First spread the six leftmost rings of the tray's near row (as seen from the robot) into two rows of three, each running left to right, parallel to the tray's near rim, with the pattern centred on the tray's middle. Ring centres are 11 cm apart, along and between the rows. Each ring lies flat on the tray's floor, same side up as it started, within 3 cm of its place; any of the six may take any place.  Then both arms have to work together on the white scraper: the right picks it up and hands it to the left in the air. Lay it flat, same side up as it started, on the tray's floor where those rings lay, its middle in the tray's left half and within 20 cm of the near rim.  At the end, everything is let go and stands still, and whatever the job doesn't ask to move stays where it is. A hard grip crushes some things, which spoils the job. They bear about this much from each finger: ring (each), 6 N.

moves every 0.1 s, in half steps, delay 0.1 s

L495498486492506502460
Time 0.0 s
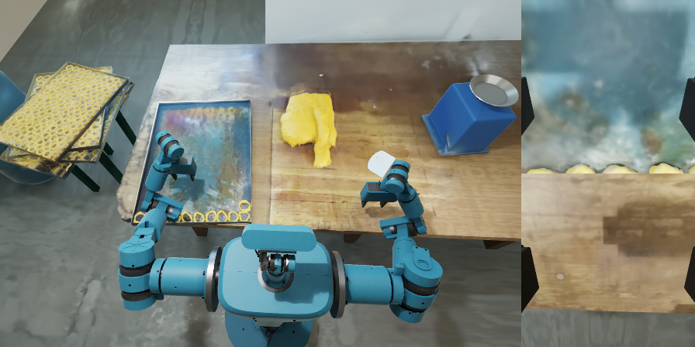C559 R618783380501600500600499499073e649766350 L412781413500600502600500493072e387763374

R498502496 L495502470482514505460
R498502496 L486498451470522507460e476476509
L477496433460528510473e468470510
L466494420451534514488
L461492408443540517495
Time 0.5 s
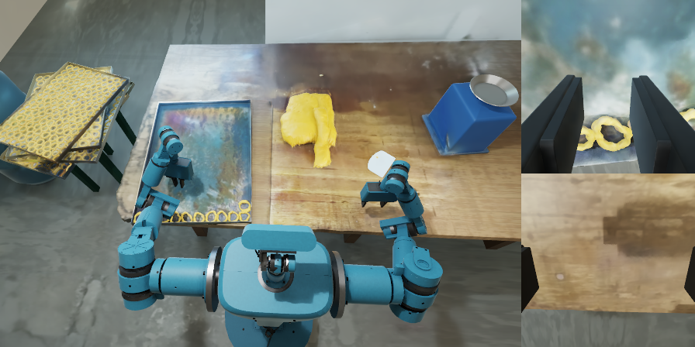C559 R618783380501600500600499499073e649766350 L407780402491597477597503476021e383758376

L466502418453534512500e446464501
L468514429462526510500e458484492
L480524453480514505500
L491530474494506500500
L497518486e480496493
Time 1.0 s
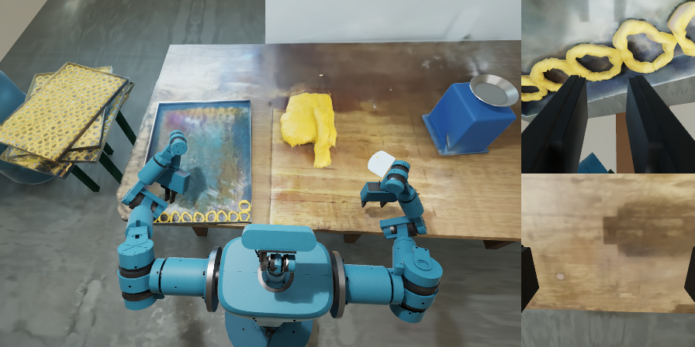C559 R618783380501600500600499499073e649766350 L399782385474584451589501455019e374753375

L504506494e484486501
hold
L502500496
L502500494
L504502496
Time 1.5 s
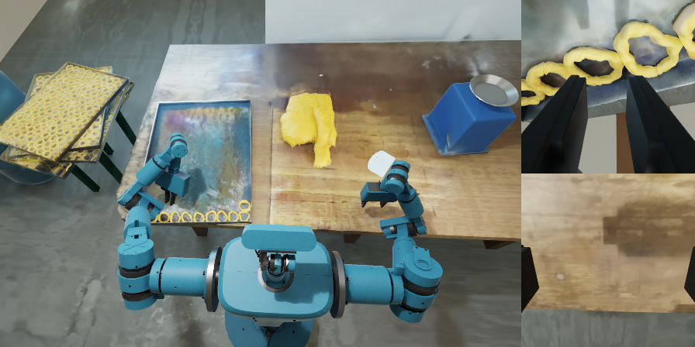C559 R618783380501600500600499499073e649766350 L399784384474583451589501455019e371752374

L504502498
hold
L501516490
L503532482500498500500
L505536478500496500500e469494488
L505536478e461482490
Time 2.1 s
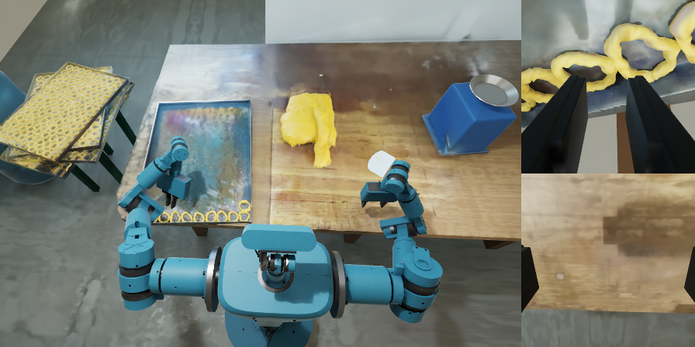C559 R618783380501600500600499499073e649766350 L400789381475583451589500455019e370754373

L497518488
L498504496
hold
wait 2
L496512494
L491524488
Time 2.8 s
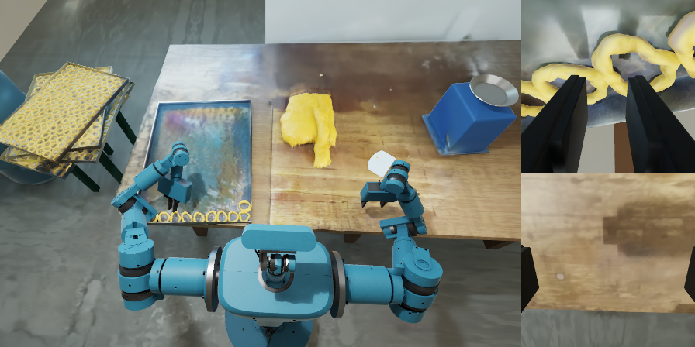C559 R618783380501600500600499499073e649766350 L400792379475583451589500455019e365752371

L491526486e474486491
L493524488e472480493
L492518490500500502494
L494514492500500500494
L496508496
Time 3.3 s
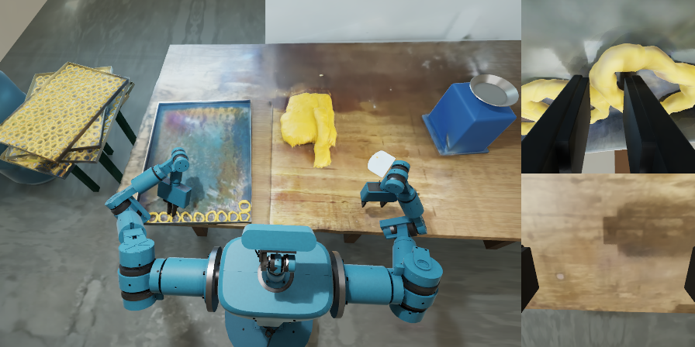C559 R618783380501600500600499499073e649766350 L398798376475583451590501456015e361752369

hold
L500500500500500500492
L500500500500500500492
hold
hold
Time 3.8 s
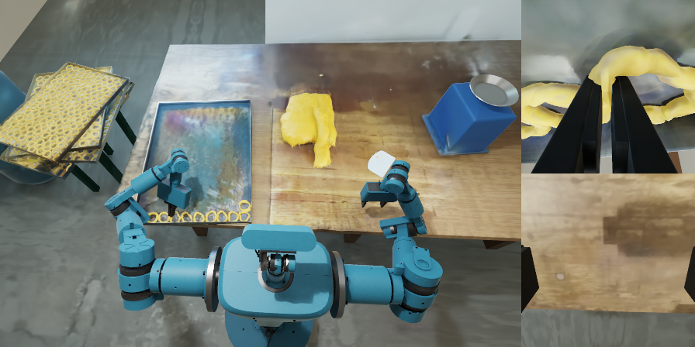C559 R618783380501600500600499499073e649766350 L398798376475583451590501456004e360752369

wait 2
L500484504
L501470510
L508464534500484500500
L515460557500466500500
L522476581502436502500e509456526
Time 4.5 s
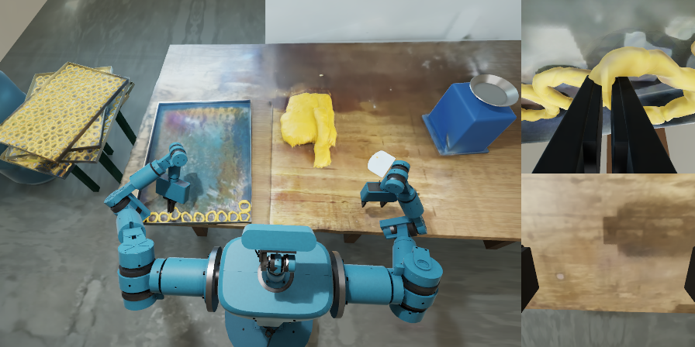C559 R618783380501600500600499499073e649766350 L398793381479583448593501463004e361748371

L529494597500412502500e509464520
L529498603500406500500
L531498605500404498500
L531496609500404498500
L532498611500406500500
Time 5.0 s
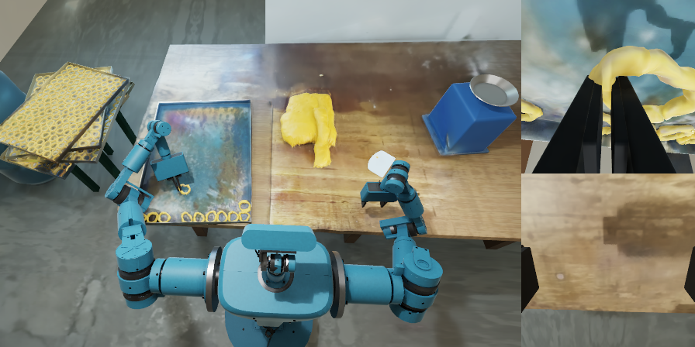C559 R618783380501600500600499499073e649766350 L406791407524583450589501545004e364740376

L532498615500406500500
L532498617500406500500
L532498623500406500500e508524494
L532498627500406498500e514534493
L534500624502416498500
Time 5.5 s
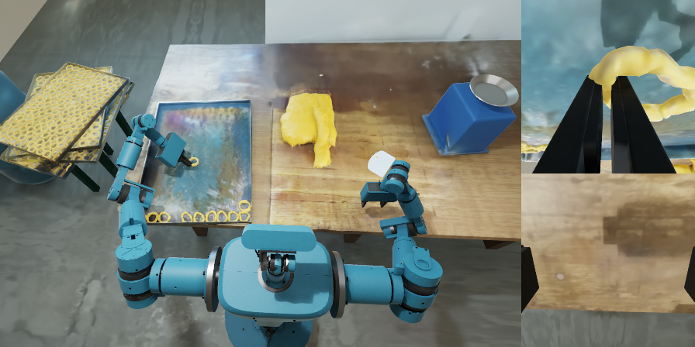C559 R618783380501600500600499499073e649766350 L416790445555583496506501600004e367742376

L534500620500422500500
L524518589500448500500
L517536557500476500500
L509538530500490500500
L504534504
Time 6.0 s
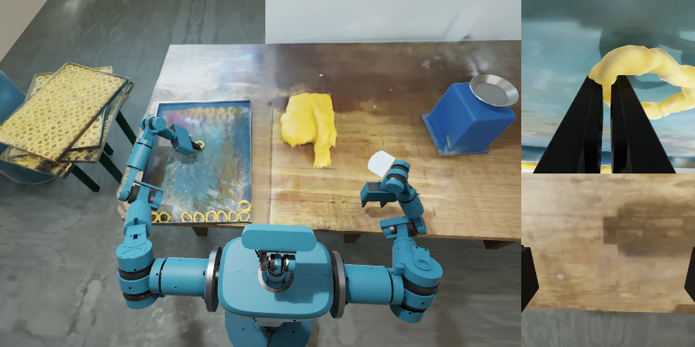C559 R618783380501600500600499499073e649766350 L422795466553583519465500594004e373746378

L500518500
L498504500
L500500500500500500514
L502500500500500500514
L500500500500500500506
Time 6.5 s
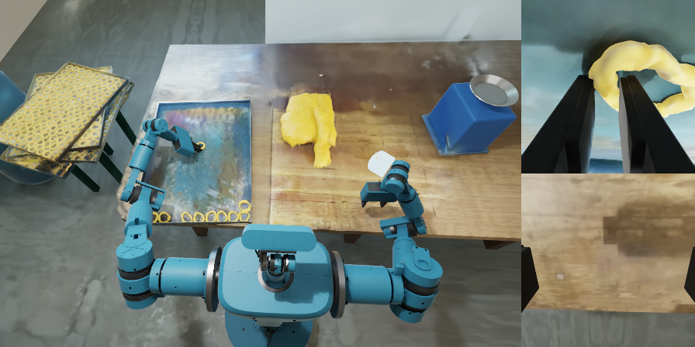C559 R618783380501600500600499499073e649766350 L421798466552583519465500594014e374747378

hold
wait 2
L500480498
L500458498
L496450460500524500500
L490452420500548500500
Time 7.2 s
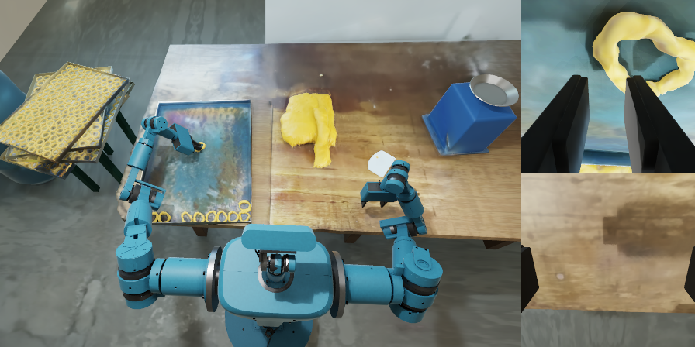C559 R618783380501600500600499499073e649766350 L422793464553583517469500595017e373745378

L484470389500566500500
L479490361500580500500
L479496355500582498500
L479498355500582500500
L479498353500584500500e487524483
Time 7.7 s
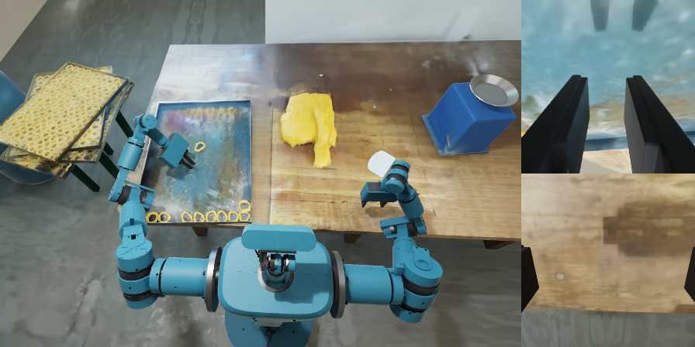C559 R618783380501600500600499499073e649766350 L417786425550583475546500589017e365743374

L479498353500584500500e491530482
L479498355500584500500
L477498355500586500500
L482506373500572500500
L486512391500558500500
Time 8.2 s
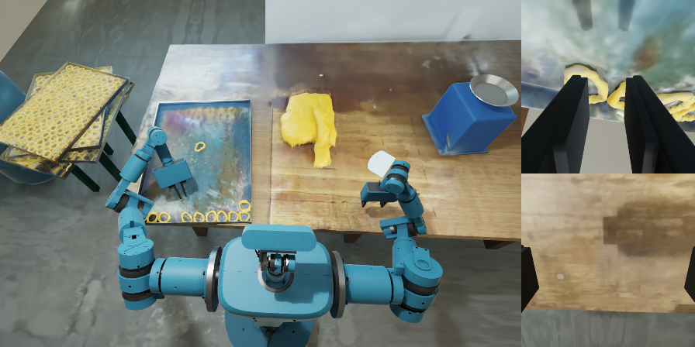C559 R618783380501600500600499499073e649766350 L412786386517583447595500530017e361750369

L494524428500532500500
L500536466500508500500
L501522484
L500506494
hold
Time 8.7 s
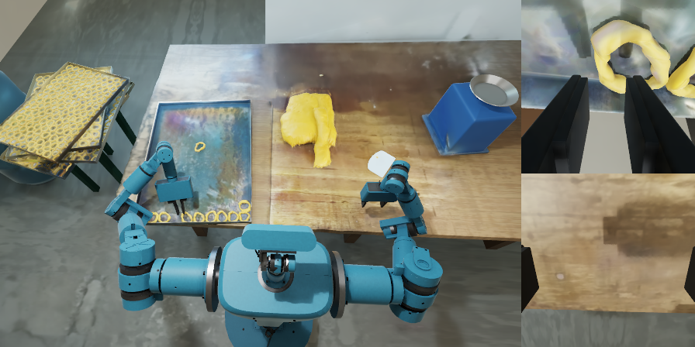C559 R618783380501600500600499499073e649766350 L411792375509583444599500516017e359756365

hold
L502512494
L503524486502500500500
L501526482
L501524484
L501520488500502500495
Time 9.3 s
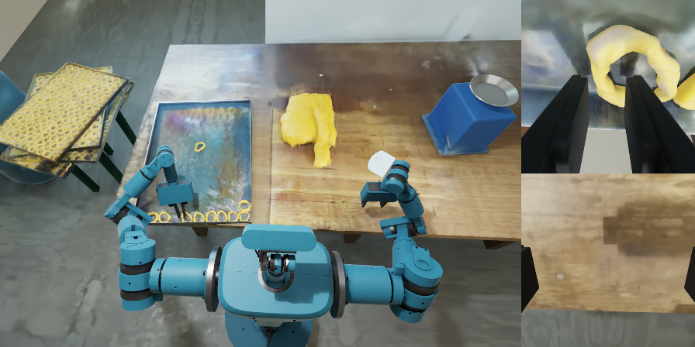C559 R618783380501600500600499499073e649766350 L411796373509583446599500516017e359758363

L501516490500502500495
L502508494
hold
L500500500500500500493
L500500500500500500494
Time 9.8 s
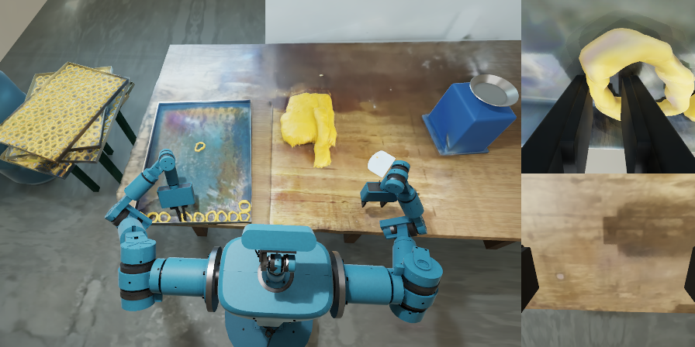C559 R618783380501600500600499499073e649766350 L411799371508583446599500515008e358760361

hold
hold
hold
hold
L498500500500500500507
L498500500498498500507
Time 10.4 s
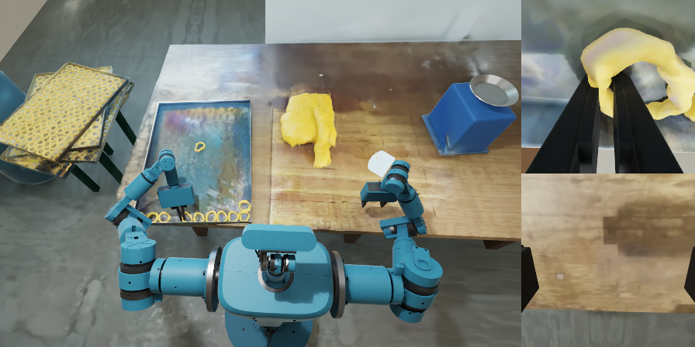C559 R618783380501600500600499499073e649766350 L411799371508583446599500515008e358760361

hold
L500500498
L500500500500500500506
L500500500500500500506
hold
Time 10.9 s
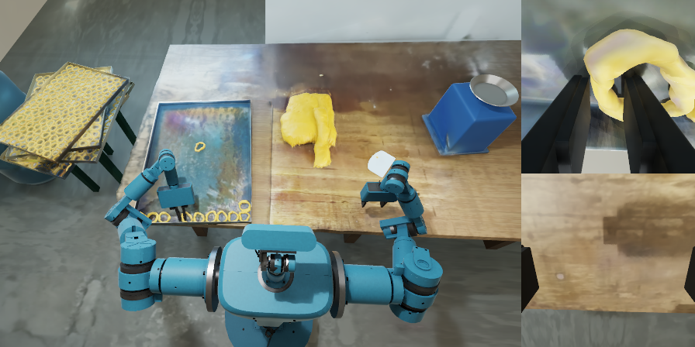C559 R618783380501600500600499499073e649766350 L411799371508583445599500516017e358760361

hold
L500502500500500500495
L500500500500500500495
Le492488502
Le492488502
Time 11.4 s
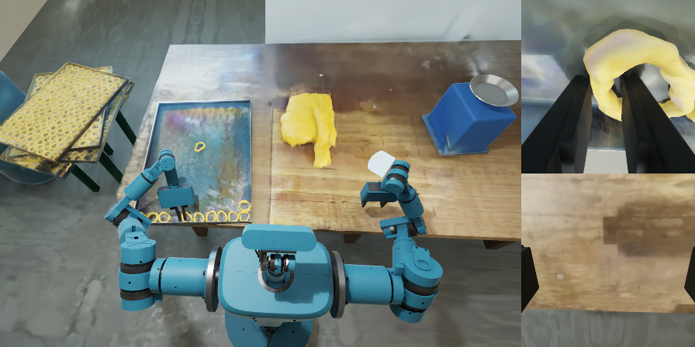C559 R618783380501600500600499499073e649766350 L411799371509583445599500516014e358760361

L498500500500500502493
L500500500500500500493
hold
hold
hold
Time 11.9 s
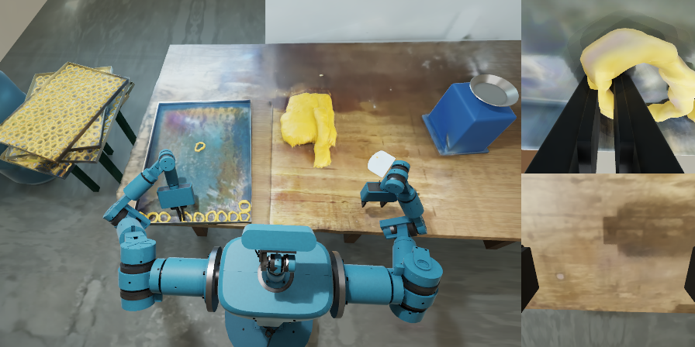C559 R618783380501600500600499499073e649766350 L411799371508583445599501516006e358759362

hold
L500482506
L501466512
L516462549500482500500
L532464582500462500500
L548480614500440500500
L557494633500424500500
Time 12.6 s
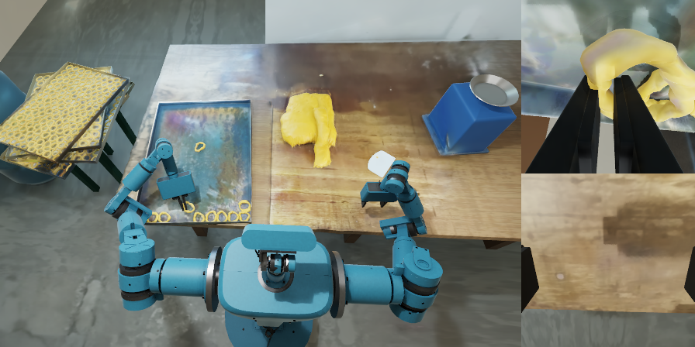C559 R618783380501600500600499499073e649766350 L417791388523583449591501542006e361753368

L559498639500420500500
L559498639500422500500
L559496637500426500500
L559496639500426500500
L559496639502430500500e557500525
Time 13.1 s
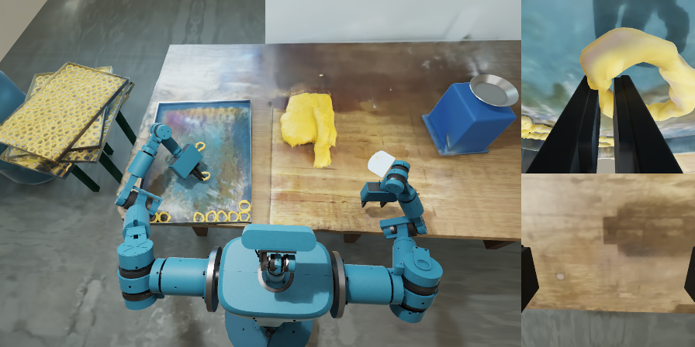C559 R618783380501600500600499499073e649766350 L432791422550583475543501590006e370750375

L559498637502434498500e566500529
L559498637500438498500
L559496633500444500500
L547512604500462500500
L534530576500478500500
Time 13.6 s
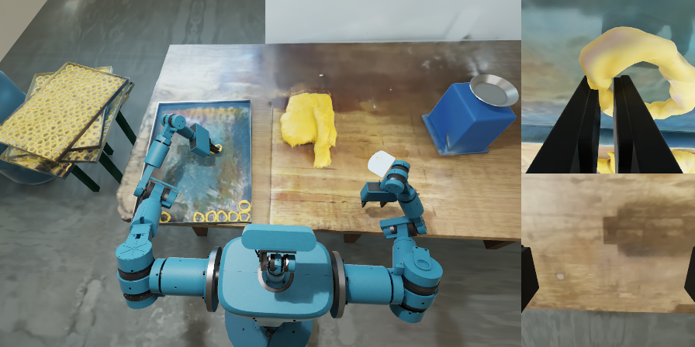C559 R618783380501600500600499499073e649766350 L447791462555583510482500598006e387747383

L518532539500490500500
L504534506
L500520500
L500506500
L500500500500500500512
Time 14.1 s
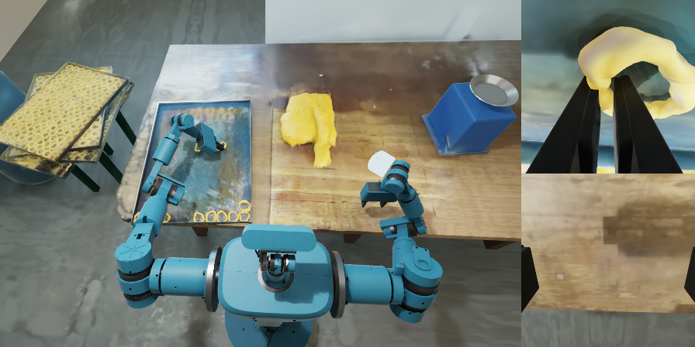C559 R618783380501600500600499499073e649766350 L450798467555583512478501598006e394745385

L500500500500500500512
hold
hold
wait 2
L500480500
L500458498
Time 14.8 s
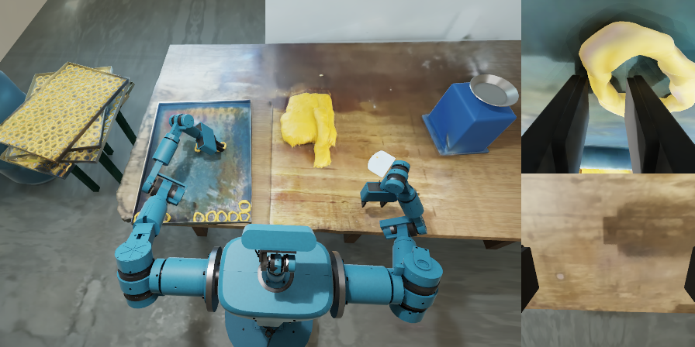C559 R618783380501600500600499499073e649766350 L450797467555583512478501598017e393744385

L488450461502526500500
L476452421502552500500
L464472388500572500500
L459490364500586500500
L455496356500588500500
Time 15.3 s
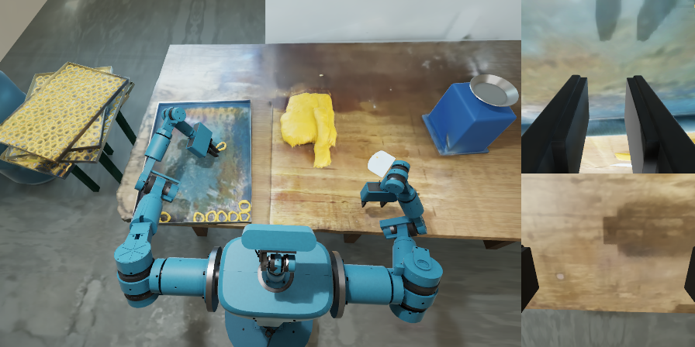C559 R618783380501600500600499499073e649766350 L444787443553583482532500595018e388741385

L455498356500590500500
L455498358500590500500e493532486
L455500358500590500500e495542482
L459500356500592500500
L457498356500592500500
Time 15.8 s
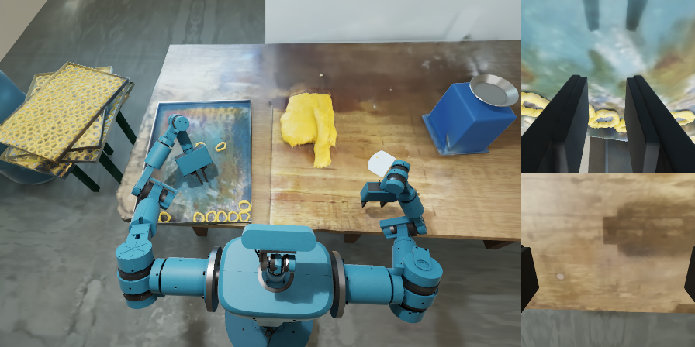C559 R618783380501600500600499499073e649766350 L433786407524583450590499543018e384747382

L462504376500578500500
L469514393502564500500
L481526431500534500500
L492536464500508500500e467506486
L497522484e472492495
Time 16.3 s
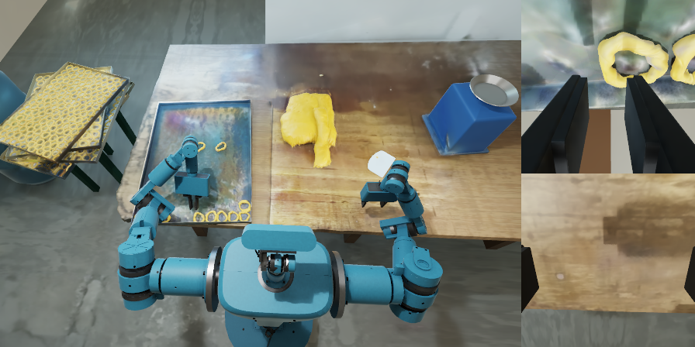C559 R618783380501600500600499499073e649766350 L425791378494583445599500489018e380756376

L496506496
L500500500
hold
L500512492
L501524484
L499526484
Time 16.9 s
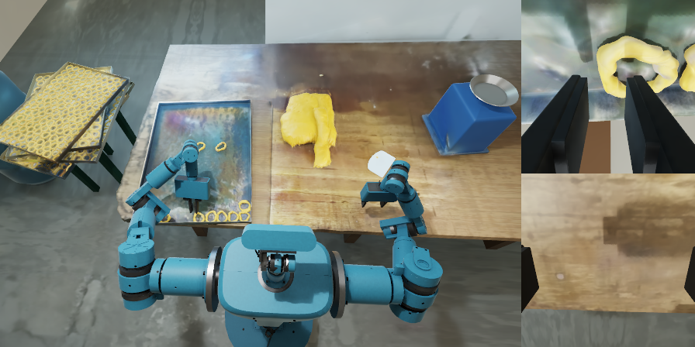C559 R618783380501600500600499499073e649766350 L425794376493583445599500488018e377757375

L499524484
L499518486e486500495
L499514490e486496497
L500508496
hold
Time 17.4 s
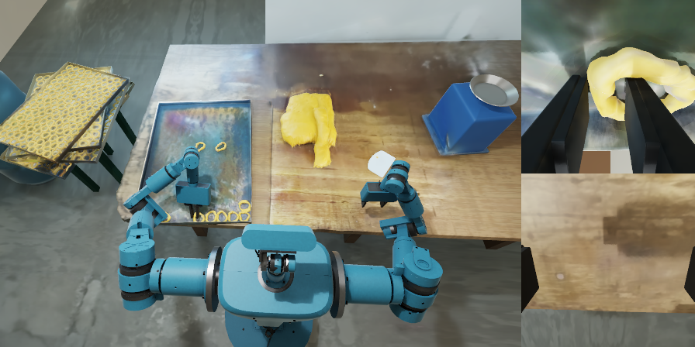C559 R618783380501600500600499499073e649766350 L425798374493583445599500488018e375759372

L500500500500500500488
L500500500500500500488
hold
hold
hold
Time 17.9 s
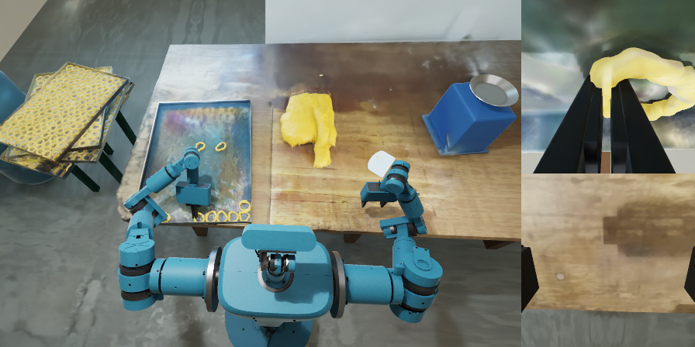C559 R618783380501600500600499499073e649766350 L425798373493583445599500488003e375758373

hold
L500482506
L501464512
L512462549502478500500
L526464583502458500500
L538478612500432500500
L549494634500410500500
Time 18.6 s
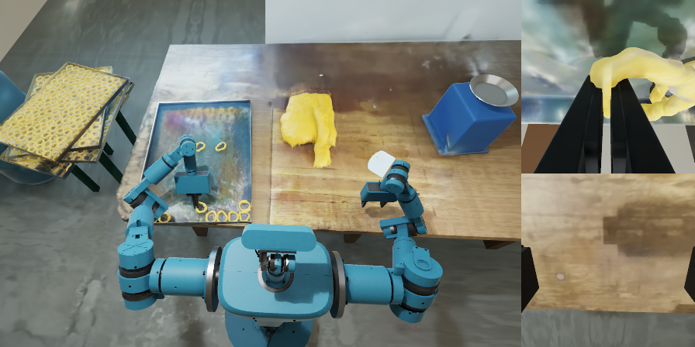C559 R618783380501600500600499499073e649766350 L428791386506583445599500512003e376752377

L549498640500410500500
L549496642498414500500
L549496640498420500500
L547496636500428500500
L535514604500452500500
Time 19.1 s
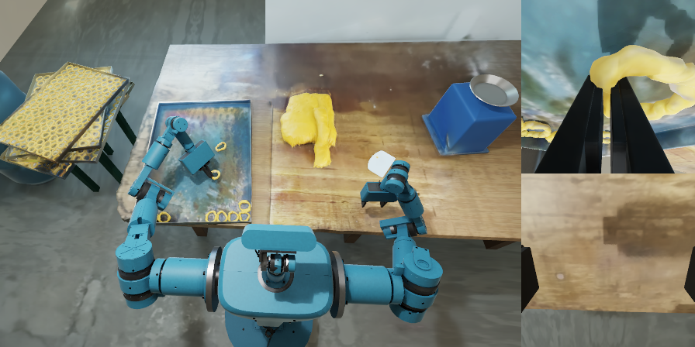C559 R618783380501600500600499499073e649766350 L442791425544583467559501581003e382745382

L526530575502472500500e547492516
L516534537500486500500e532506506
L506534506
L500518500
L500504500
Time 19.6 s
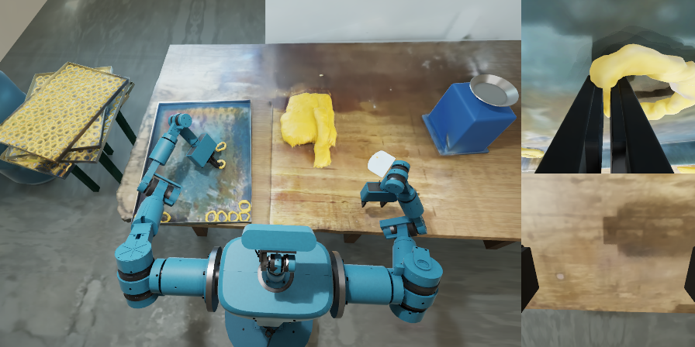C559 R618783380501600500600499499073e649766350 L446797438550583477542501591003e390744385

L500500500500500500515
L500500500500500500515
L500500500500500500506
hold
hold
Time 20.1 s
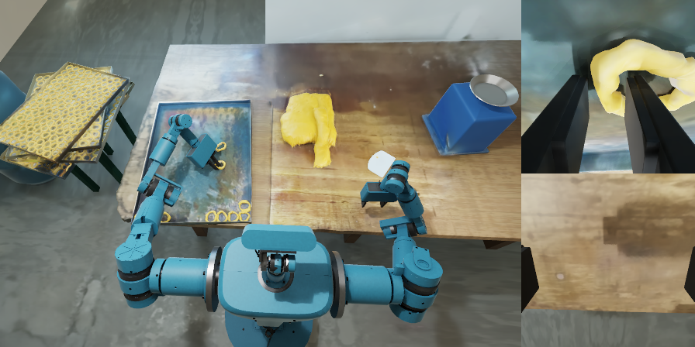C559 R618783380501600500600499499073e649766350 L446798438550583476542501591018e390743385

hold
L500482500
L500464500
L479454477502516500500
L457448450500530500500
L432470423500542500500
L415492402500554500500
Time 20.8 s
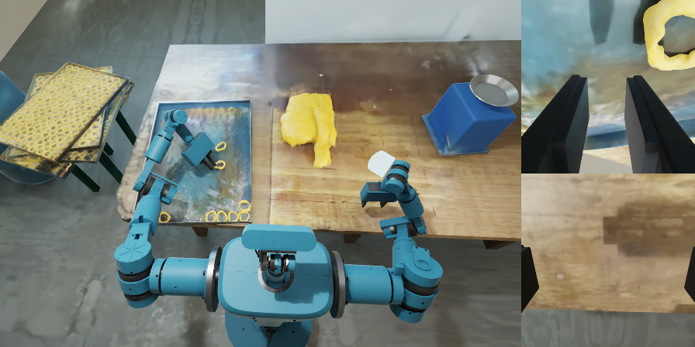C559 R618783380501600500600499499073e649766350 L438787428544583467560499580018e384742383

L409498394500558500500
L407498397500558500500
L409498396500558500500e450530464
L409498394500558500500e448530461
L409500394500558500500
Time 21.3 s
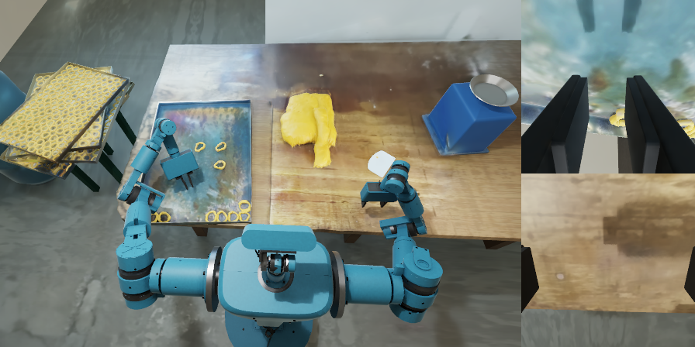C559 R618783380501600500600499499073e649766350 L416786402522583449592500540018e371747376

L409498396500558500500
L425508410500546500500
L440516425500536502500e438496457
L467526450500520502500e452492468
L489532471
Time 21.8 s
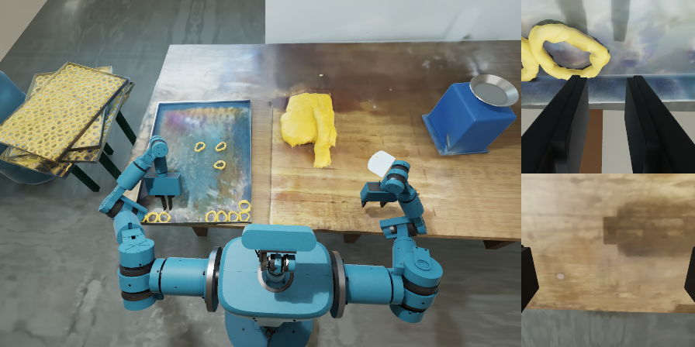C559 R618783380501600500600499499073e649766350 L396788378498583445600500497018e356750366

L495520486
L498504496
hold
hold
L498514494
L497526488
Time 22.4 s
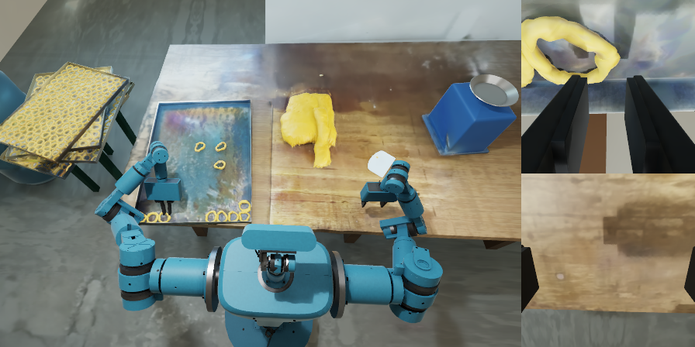C559 R618783380501600500600499499073e649766350 L395792375497583445600500496018e353752362

L497526484
L497524486498502500500
L499520488e490500493
L499516490e490496493
L498508496
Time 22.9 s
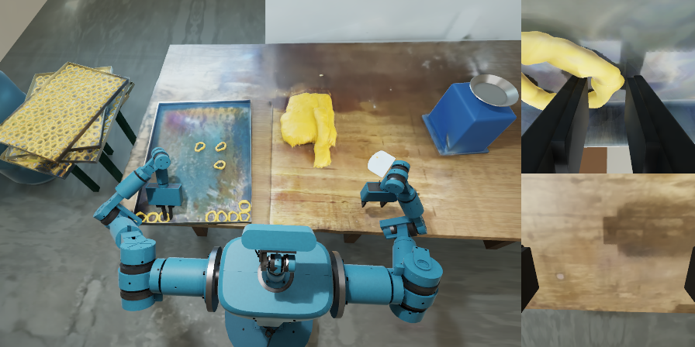C559 R618783380501600500600499499073e649766350 L395798372497583444600500495018e351754360

hold
L500500500500500500488
L500500500500500500488
hold
hold
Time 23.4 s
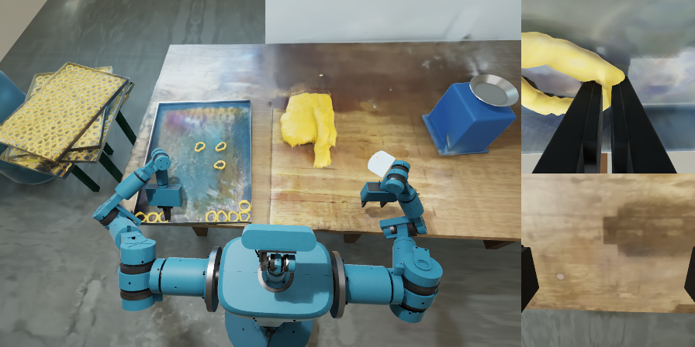C559 R618783380501600500600499499073e649766350 L395799372497583444600500495004e351753360

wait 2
L500482506
L501466510
L514460543502482500500
L526460575502466500500
L539476608502438500500
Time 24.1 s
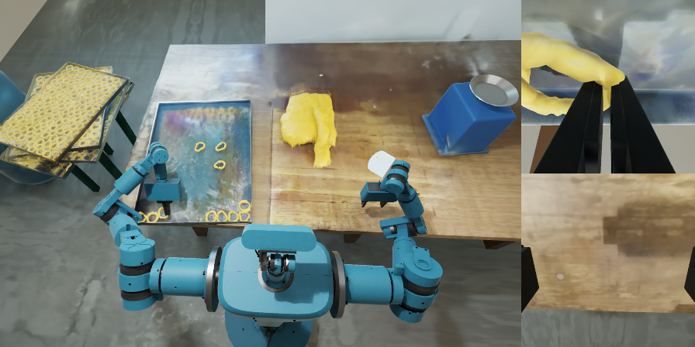C559 R618783380501600500600499499073e649766350 L397791380503583444600501507003e353749364

L553494630500416500500
L555496637500414500500
L555498637500416500500
L555498635500420500500
L553496636500422498500
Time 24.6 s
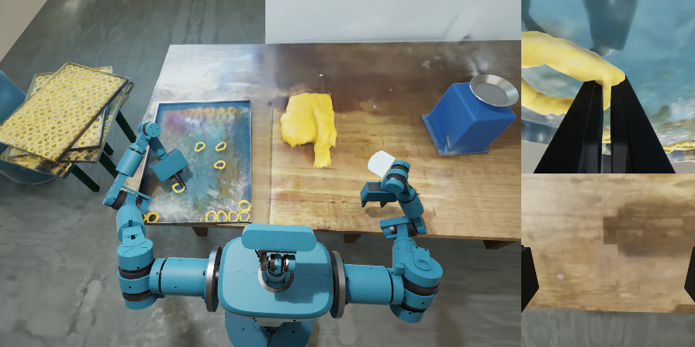C559 R618783380501600500600499499073e649766350 L410791413539583461569501572003e362744372

L553496634500430498500
L551498632500438500500
L539514598500458500500
L527532569500476500500e553496523
L516534535500490500500e537506512
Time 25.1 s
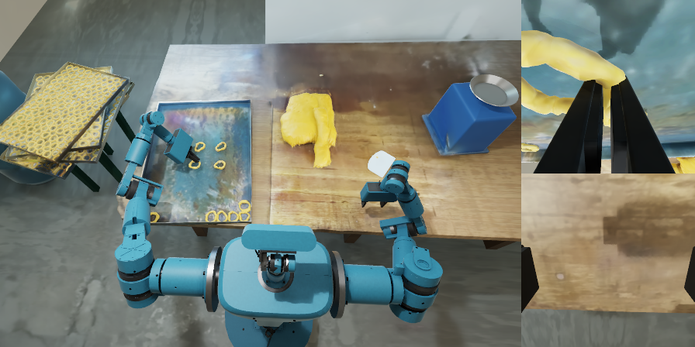C559 R618783380501600500600499499073e649766350 L422793445554583489520500598003e373740380

L508532508
L502518502
hold
L500500500500498500514
L500500500500500500514
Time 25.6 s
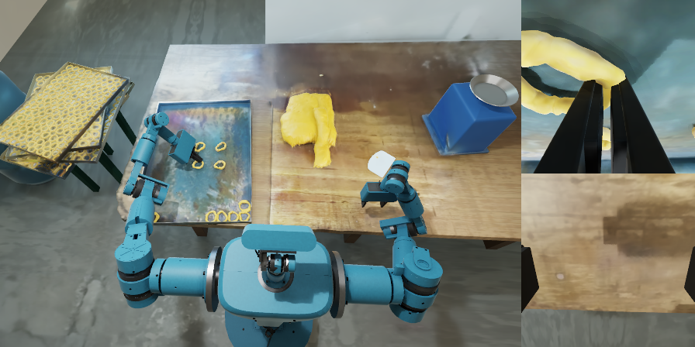C559 R618783380501600500600499499073e649766350 L424798448554583490518500598011e378741382

L500500500500500500506
hold
hold
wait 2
L500482498
L498462498
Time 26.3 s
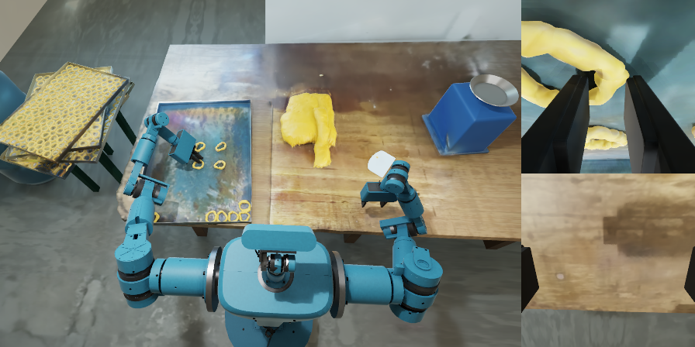C559 R618783380501600500600499499073e649766350 L424797448554583490517500598017e377741382

L480454469500520500500
L465450442500538500500
L443470411500554500500
L428490385500568500500
L424496380500572502500
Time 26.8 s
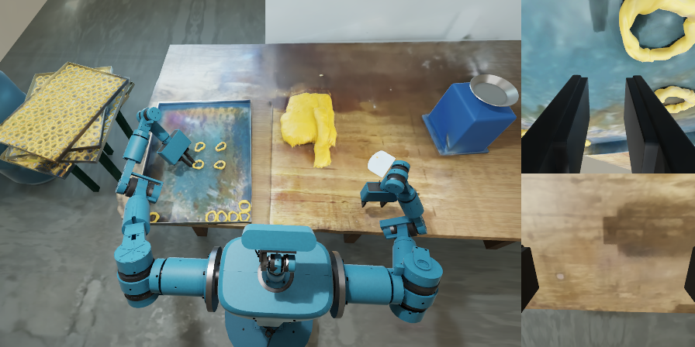C559 R618783380501600500600499499073e649766350 L415787433548583473550499587017e372738380

L424498380500572500500
L424498380500572500500e458534464
L424498380500574502500e456534460
L428500379500574500500
L424498380500572500500
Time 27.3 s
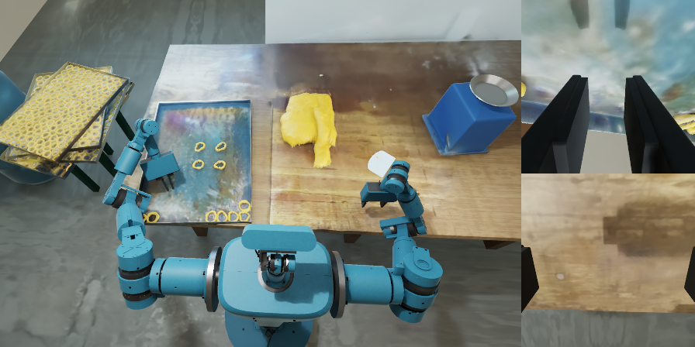C559 R618783380501600500600499499073e649766350 L395786399518584448595500533017e359743371

L437508397500560500500
L450516412500546502500
L471526441500524502500e454492462
L490534468500506500500e465488474
L495518486
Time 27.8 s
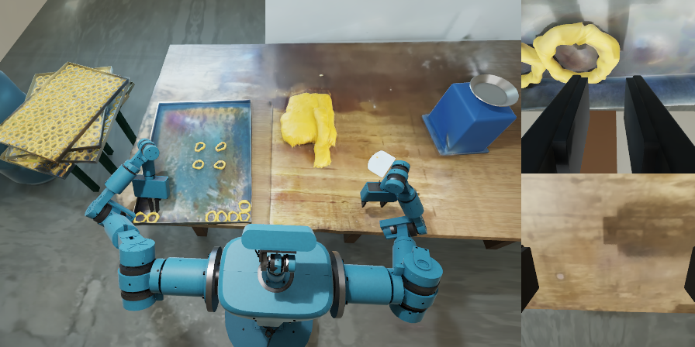C559 R618783380501600500600499499073e649766350 L382790377495584445600501491017e347747359

L498504496
hold
hold
L500512492
L499526484
L497528482498502500500
